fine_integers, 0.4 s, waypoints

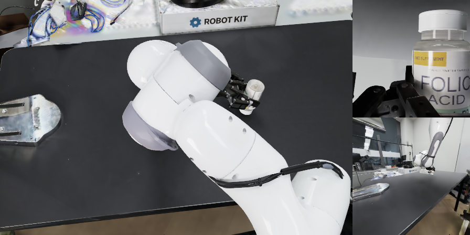R 540 -118 78, -19 -87 -46, 98 -18 -8, 50. Camera -333 320 1156, 61 -14 -78, -22 -97 0
53958,-11827,7841,16996,14957,-11093,5007

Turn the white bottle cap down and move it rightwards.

55467,-12733,8857,15855,12952,-11911,1080
